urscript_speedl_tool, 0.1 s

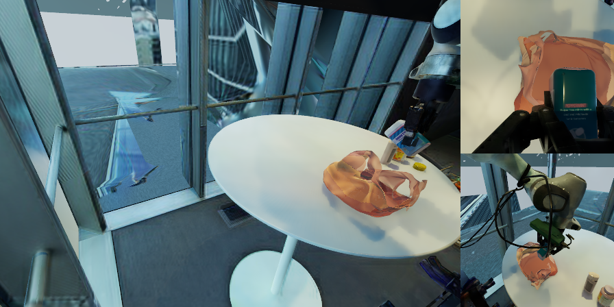R 513 258 542, -15 96 -24, -83 -25 -49, 39. Camera 449, 3 51 86, 100 -6 0

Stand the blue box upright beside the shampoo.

speedl(in_tool([-0.068, -0.100, -0.016, 0.05, -0.58, -0.43]), a=5)
rq_move(255)
